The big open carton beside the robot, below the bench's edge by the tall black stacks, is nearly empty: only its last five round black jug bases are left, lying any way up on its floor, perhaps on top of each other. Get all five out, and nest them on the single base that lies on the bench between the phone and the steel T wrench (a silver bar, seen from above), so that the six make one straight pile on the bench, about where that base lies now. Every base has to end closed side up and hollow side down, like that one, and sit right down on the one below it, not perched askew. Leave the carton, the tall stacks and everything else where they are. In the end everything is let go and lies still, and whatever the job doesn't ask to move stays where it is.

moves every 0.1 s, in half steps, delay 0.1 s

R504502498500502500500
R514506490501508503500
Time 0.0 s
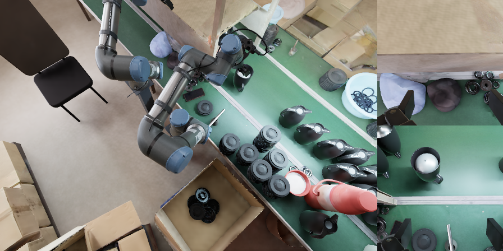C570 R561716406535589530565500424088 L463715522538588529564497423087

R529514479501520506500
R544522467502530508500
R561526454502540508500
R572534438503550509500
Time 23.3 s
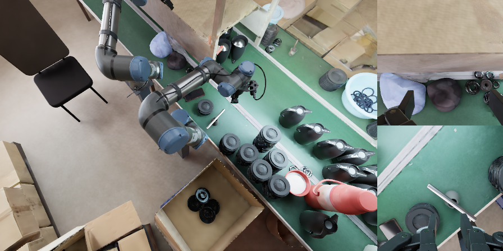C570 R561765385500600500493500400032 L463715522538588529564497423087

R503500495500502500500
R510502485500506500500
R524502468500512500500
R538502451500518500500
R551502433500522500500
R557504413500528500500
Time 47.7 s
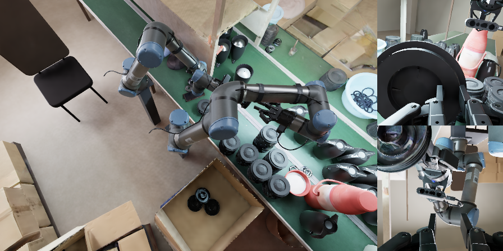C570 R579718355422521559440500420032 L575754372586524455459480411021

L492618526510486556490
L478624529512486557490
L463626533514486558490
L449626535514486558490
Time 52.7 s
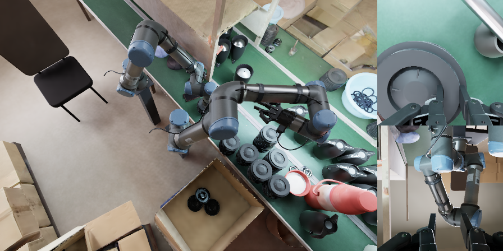C570 R579718355422521559440500420032 L526826396501600502503502400021

L499504502
hold
hold
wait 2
L500500500500500500514
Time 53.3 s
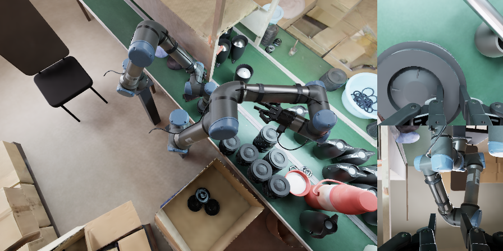C570 R579718355422521559440500420032 L526826396500600502503502400021

L500500500500500500509
L498500499500500500509
hold
L500498500
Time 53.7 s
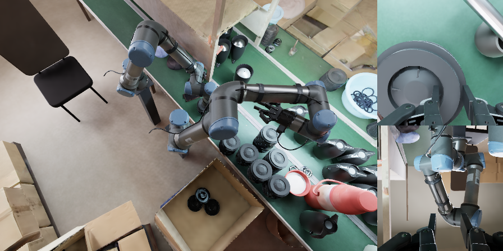C570 R579718355422521559440500420032 L526826396500600502503502400030

hold
L500488500
L501478498
L501454498
L503436499
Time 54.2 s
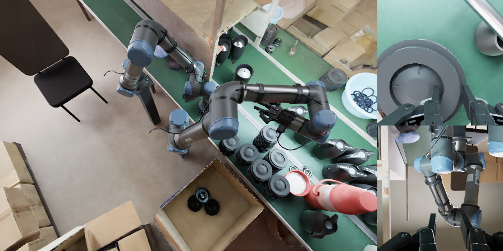C570 R579718355422521559440500420032 L526823396500600502503502400030

L503426499
L503432499
L503458499
L502480501
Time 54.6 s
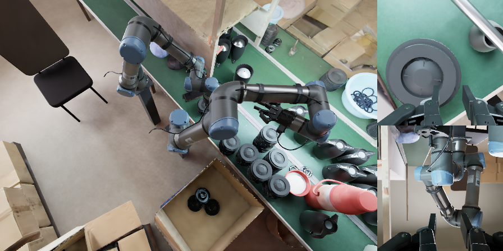C570 R579718355422521559440500420032 L526811396500600502503502400030

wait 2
R499502497
R501512488501500496500
R501526474501502491500
R501542460500504486500
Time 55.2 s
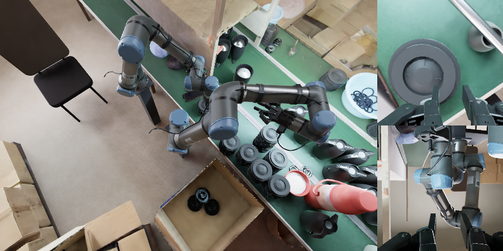C570 R579720353422522559440502420032 L526811396500600502503502400030

R500554444498504482500
R499568431496504478500
R498578418495506475500
R496588407494508474500
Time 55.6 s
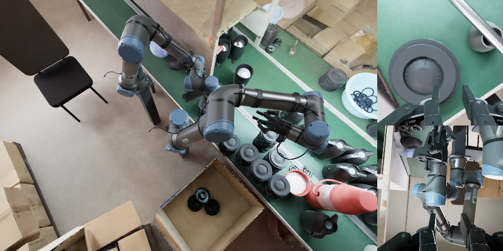C570 R579732341428533561438509422032 L526811396500600502503502400030

R493596398492508470500
R489602388488508468500
R485608381487508467500
R480608374485510465500
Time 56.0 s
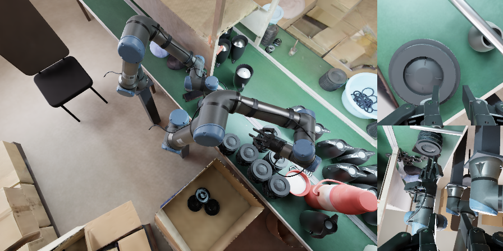C570 R577750321439550562436516425032 L526811396500600502503502400030

R472612367481510465500
R466608362478512465500
R460608361474512467500
R454602359473512469500
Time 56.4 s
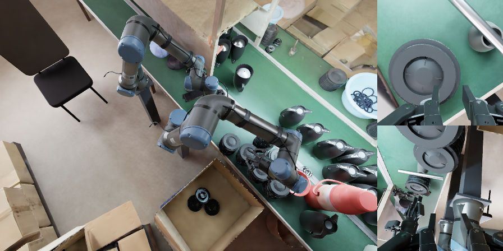C570 R571770297457570557435520427032 L526811396500600502503502400030

R445596358470512470500
R437588359469512471500
R429582364468514473500
R424574370465514476500
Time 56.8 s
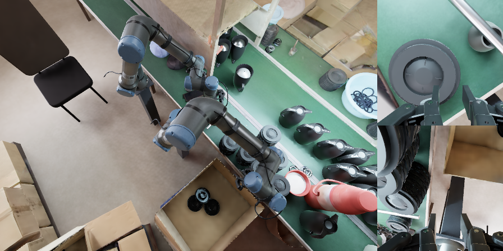C570 R561786271476586544433518428032 L526811396500600502503502400030

R420564377466516479500
R414554388466516482500
R412544396467516485500
R411538407467514487500
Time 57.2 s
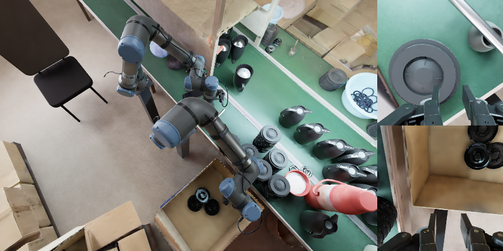C570 R546797250491596526428512432032 L526811396500600502503502400030

R414530417471514490500
R419524430474512492500
R424516441476512493500
R435512453479510495500
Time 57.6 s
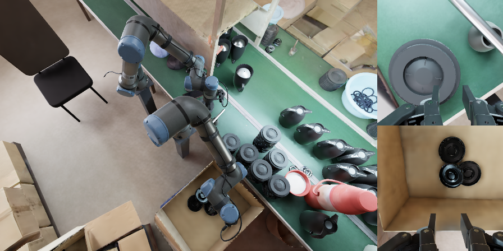C570 R531802236498600509423504436032 L526811396500600502503502400030

R444508464483508496500
R459506474487506498500
R474504485491504499500
R490502493
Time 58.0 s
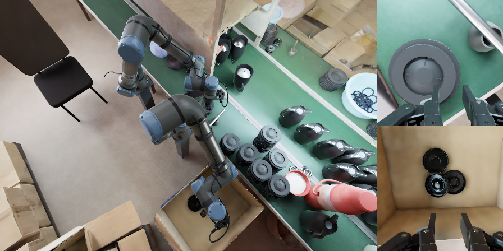C570 R523803231500600500420500440032 L526811396500600502503502400030

hold
hold
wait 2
R502510497
R507540490499498504500
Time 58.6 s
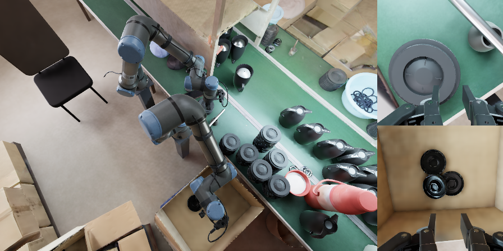C570 R522803230500600500420500440032 L526811396500600502503502400030

R514584480499496509500
R519630476499492516500
R519668476498492518500
R517694482497490522500
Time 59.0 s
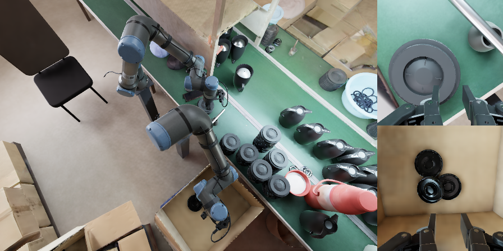C570 R525823227492600498423493437032 L526811396500600502503502400030

R510714492495490521500
R499724509496488524500
R484724523494488523500
R471714538493488524500
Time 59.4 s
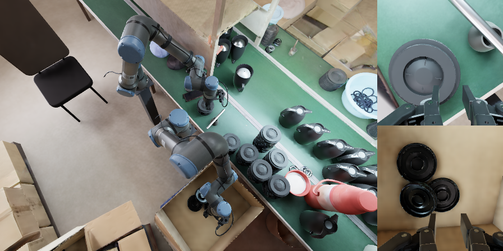C570 R525862227478597494429480432032 L526811396500600502503502400030

R462694544492488522500
R455670552494488520500
R453640548496490517500
R460602540497492512500
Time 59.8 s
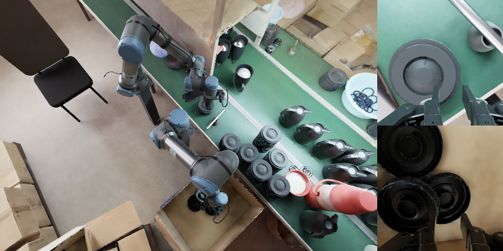C570 R518894235467594488437469429032 L526811396500600502503502400030

R472562527497496508500
R489528512
R497508505
hold
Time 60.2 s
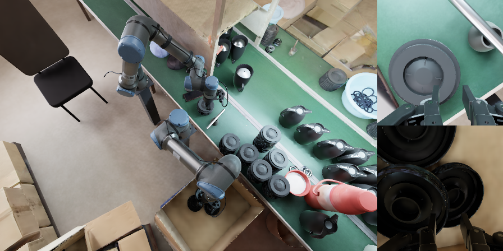C570 R515902238464592486439466428032 L526811396500600502503502400030

hold
hold
R500504500500500500487
R498506499500500500487
R498508499500500500487
